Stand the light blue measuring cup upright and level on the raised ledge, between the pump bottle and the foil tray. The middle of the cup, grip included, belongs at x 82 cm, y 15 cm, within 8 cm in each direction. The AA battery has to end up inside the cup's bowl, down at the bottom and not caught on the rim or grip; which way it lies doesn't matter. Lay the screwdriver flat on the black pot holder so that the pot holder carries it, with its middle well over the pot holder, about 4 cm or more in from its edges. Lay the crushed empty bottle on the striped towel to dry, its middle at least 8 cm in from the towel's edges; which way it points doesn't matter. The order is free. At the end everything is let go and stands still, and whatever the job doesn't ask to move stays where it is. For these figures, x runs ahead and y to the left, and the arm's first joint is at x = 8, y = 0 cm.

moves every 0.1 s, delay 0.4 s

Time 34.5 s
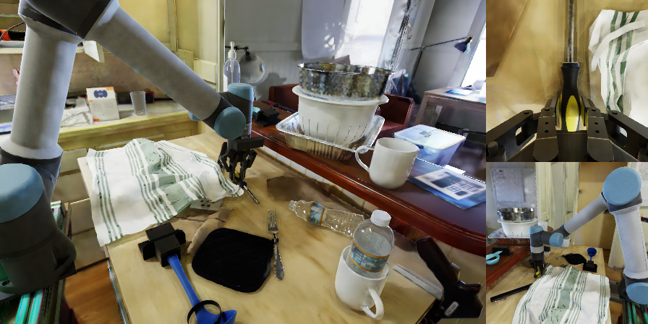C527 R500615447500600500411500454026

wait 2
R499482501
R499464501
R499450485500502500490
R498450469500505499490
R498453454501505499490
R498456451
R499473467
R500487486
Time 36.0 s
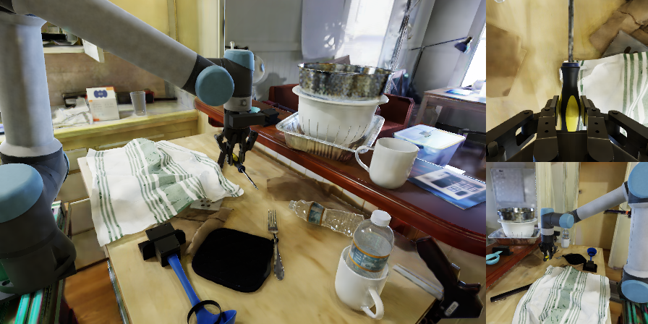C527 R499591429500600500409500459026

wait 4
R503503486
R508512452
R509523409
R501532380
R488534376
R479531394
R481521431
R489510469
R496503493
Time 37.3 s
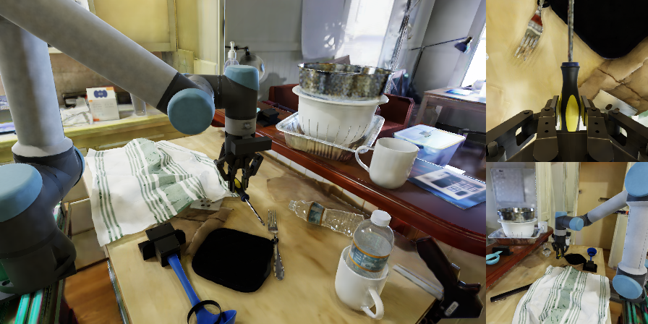C527 R501599397500600500409500459026

hold
R498502500
R498502500
R499501500
hold
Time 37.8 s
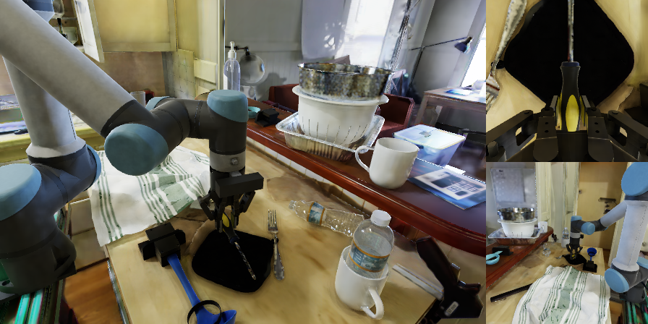C527 R496605373500600500409500459026

hold
R501504499
R503508498
R503512499
R501513499
R499512500
R499510500
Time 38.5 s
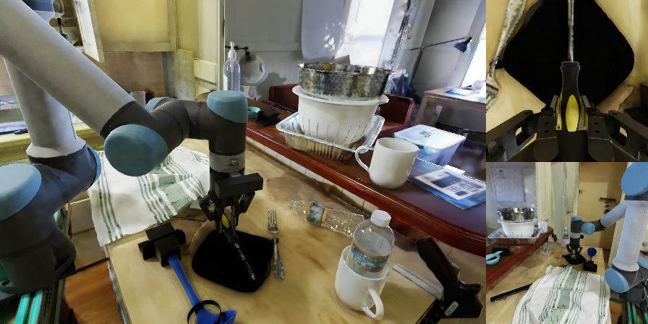C527 R496606373500600500409500459026

R500506500500500501519
R499504500500500501519
R499502500500500501519
R499502501500500500513
hold
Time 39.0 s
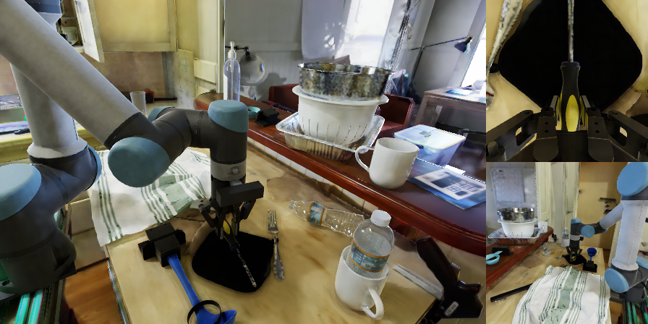C527 R496610373500600500409500459026

hold
hold
hold
hold
hold
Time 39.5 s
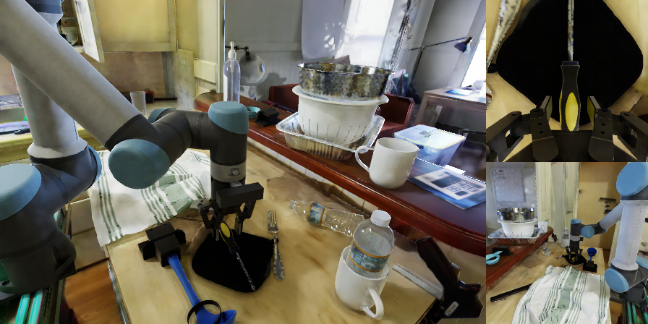C527 R496611373500600500409500459045

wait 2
R500484500
R500468500
R517454505499497493516
R533453510498493485516
R529468509498494487515
R512485504499497494500
R501497500
R501498500
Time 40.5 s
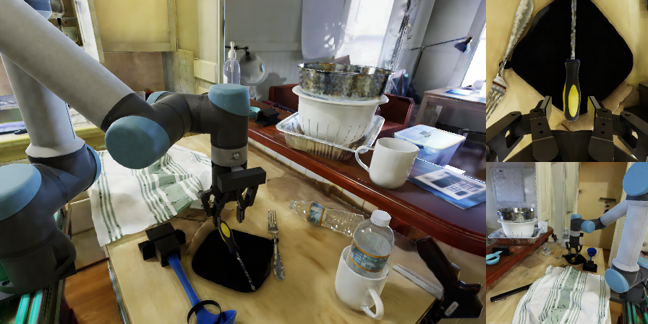C527 R499600374504600500410503457052

R501498500
R501498500
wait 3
R503499500
R510501501500499497500
R520503502499497494500
R529507504499496491500
R537509506499495489500
R543510508499494487500
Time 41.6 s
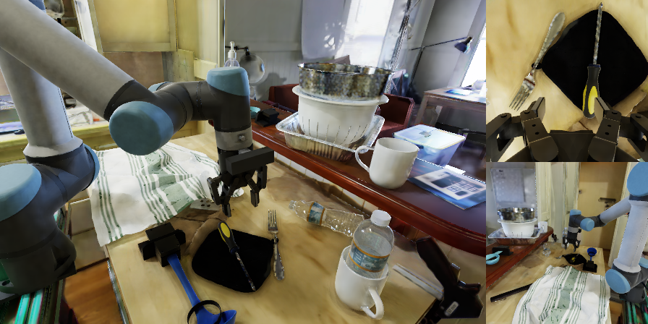C527 R505594376513599499412511453061

R546509510498492485500
R548510512498492484500
R547509514498492483500
R545509516498492483500
R541508517497491483500
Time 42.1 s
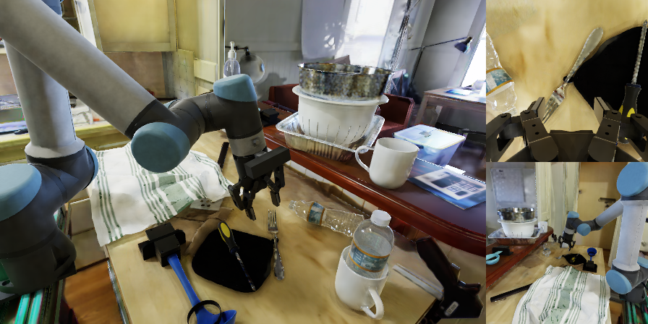C527 R520596378530595498419524447061

R537508517497492483500
R532508517498492484500
R526507516498493485500
R520506515498494488500
R515505513498496490500
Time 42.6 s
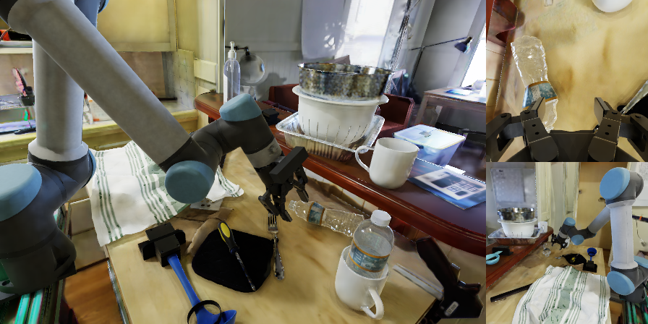C527 R539599384553585500434541437061

R510504510499497493500
R506504506499498495500
R502503502
R500503501
R499503500
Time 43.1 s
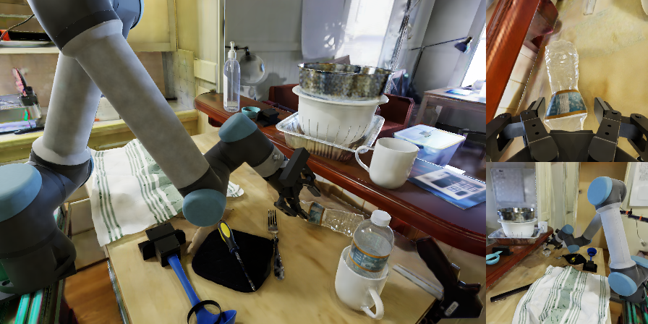C527 R551601391571570504453552429061

R499503500
R500502500
hold
hold
hold
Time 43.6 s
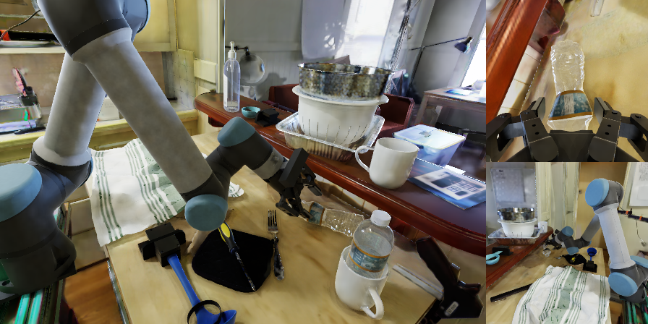C527 R552601392574568504455553428061

R503504499
R507507499501499500500
R511509498
R512508498501498499500
R512508498
R511508498
R511507498
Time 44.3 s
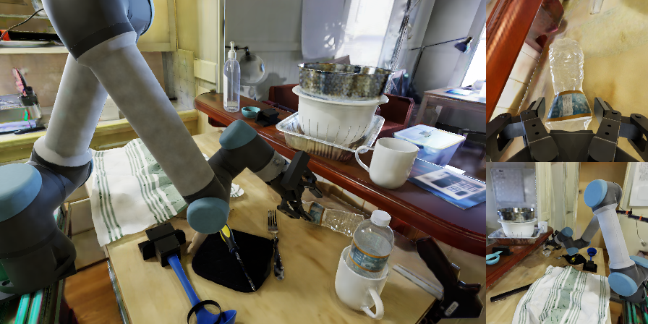C527 R554603392573568505456553428061

R512507499
R512508499
R512508499
R510507500
R509505500
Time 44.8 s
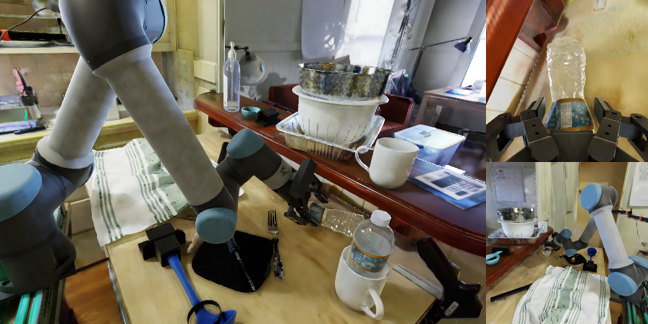C527 R558607392574567506457554427061

R505503500501500500460
R502500500501500500460
R501499500501500500460
R501499499500500500460
R501499499500500500460
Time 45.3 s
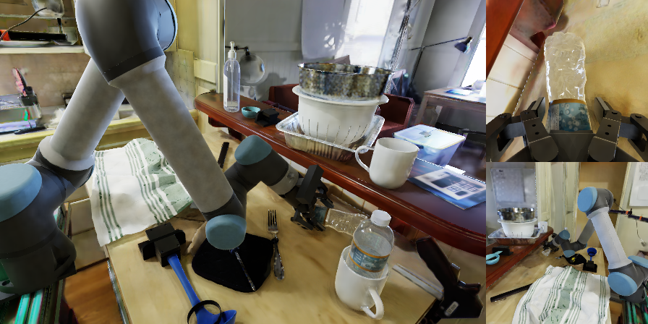C527 R562611392574567506457554428061

R500499499500500500460
R501499499500500500460
hold
hold
hold
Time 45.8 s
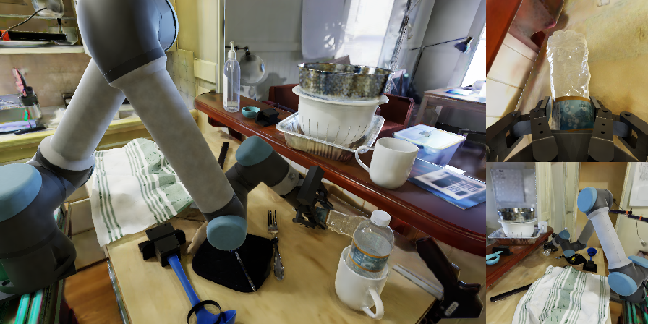C527 R563611392573568507457554428045

hold
R494487499
R489474499
R475462490
R466459481
R458459473
R457461472
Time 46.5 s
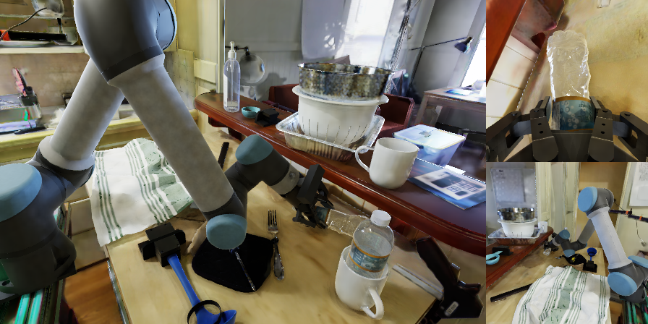C527 R562609392573568507457554428045

R461456483498496500490
R465449494496493500490
R466448509492487500490
R462453516490484500490
R474472513492488500490
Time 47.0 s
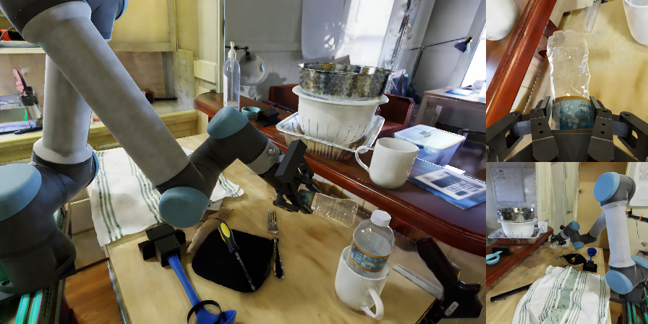C527 R546590383573567507457554427045

R488489506497495500490
R499502501
R499502502
R499502501
R499502501
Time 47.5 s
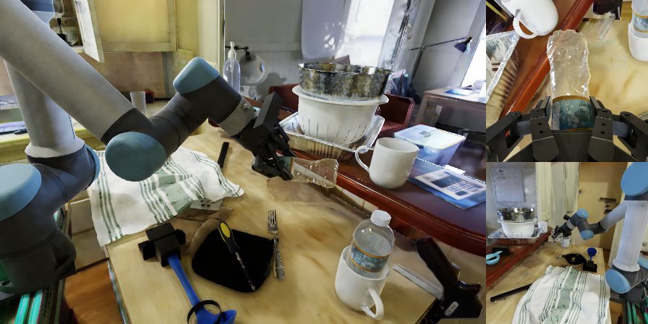C527 R532571385572568513471546416045

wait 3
R498502506499499501490
R491507521498496502490
R481514543496492503490
R469521563494488503490
R457526578492485503490
R443530587490482504490
R430531590488480503490
R419532587486478502490
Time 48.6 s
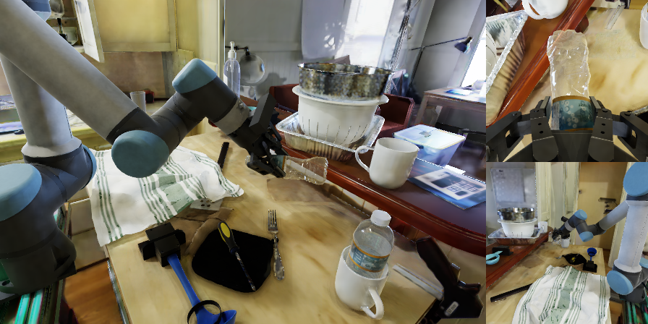C527 R527574396569571515476542413045

R410531579486477501490
R406529569486477500490
R405526556487477499490
R410523544487479498490
R419519532489481497490
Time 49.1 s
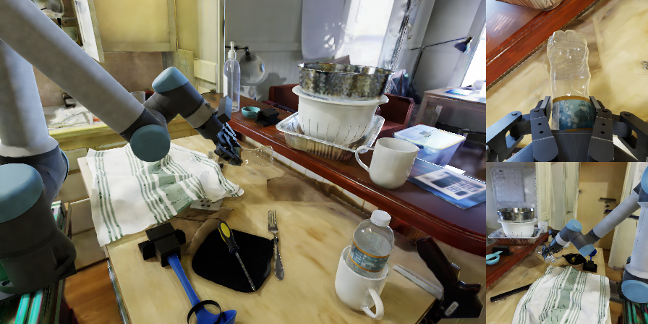C527 R498588434560577522503525403045

R432515522491484497490
R448512513493488497490
R468507507496493498490
R486503503498497499490
R497501500
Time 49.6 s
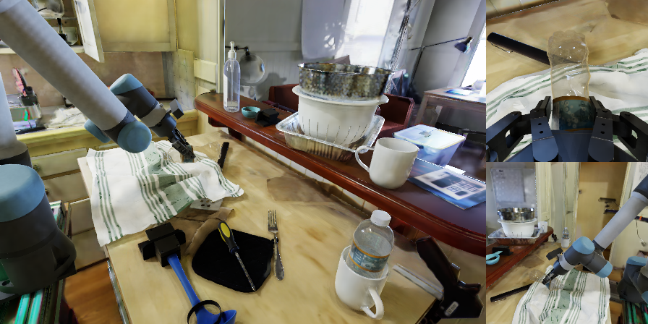C527 R457598457555580525535506407045

hold
hold
hold
hold
R500503501
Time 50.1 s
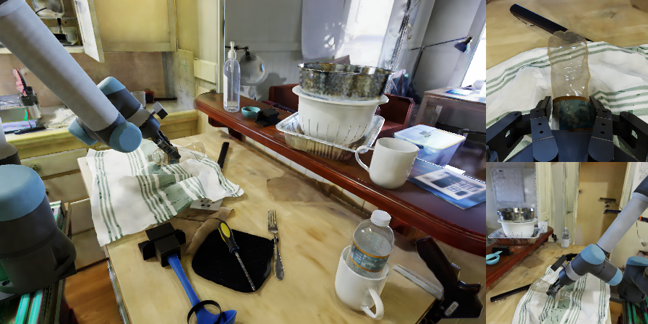C527 R446601459554580526543500410045

R501506501
R501509501
R500509500
R500510500
R500510500
R500509500
R499507499
R499504499500500500535
